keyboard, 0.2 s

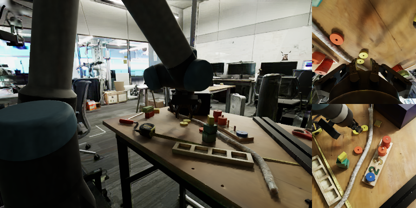R 122 203 686, 8 88 46, -99 0 17, 45. Camera 250, 0 21 98, 100 2 0

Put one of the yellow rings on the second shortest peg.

> f7
